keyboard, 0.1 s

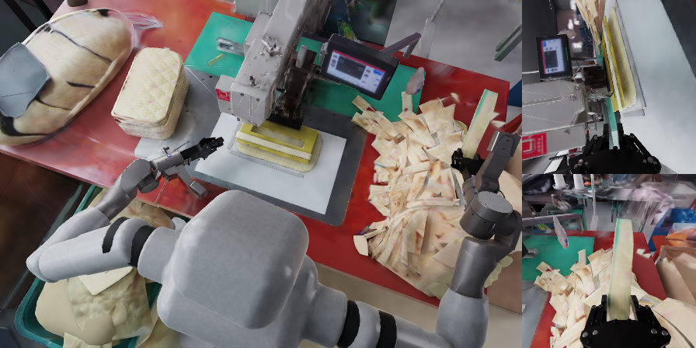R 555 822 370, 32 53 78, 93 -5 -36, 39. L -133 982 490, 83 21 52, -18 98 -11, 13. Camera 1050, 0 93 36, 100 0 0

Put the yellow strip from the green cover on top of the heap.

R> f5 s13 q1 j1 x14
